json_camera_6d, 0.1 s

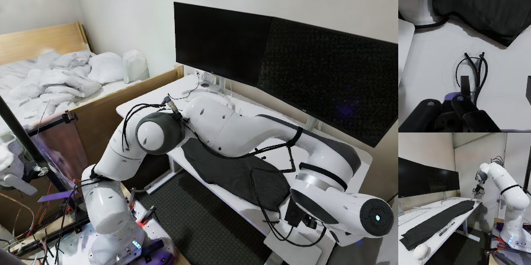R 372 249 715, 10 25 96, 35 -91 21, 54. Camera 773, 0 -75 -66
{"arm": {"position": [0.372, 0.249, 0.715], "rotation": [-0.931, -0.318, 0.177, 0.351, -0.913, 0.206], "gripper": 0.054}}

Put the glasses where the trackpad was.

{"arm": {"position": [0.392, 0.248, 0.718], "rotation": [-0.877, -0.383, 0.290, 0.473, -0.794, 0.382], "gripper": 0.056}}
